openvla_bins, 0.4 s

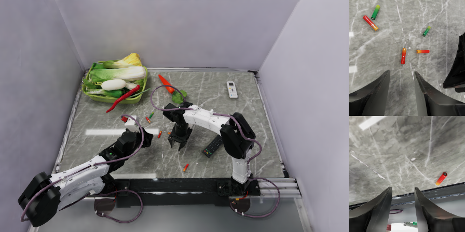R 12 149 956, -5 60 80, 91 36 -22, 38. L -132 91 939, 36 -51 78, 89 -4 -44, 39. Camera 953, 2 -52 -85

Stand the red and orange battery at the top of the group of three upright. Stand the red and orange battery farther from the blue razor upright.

151 153 114 120 129 139 109 142 130 140 135 110 149 108
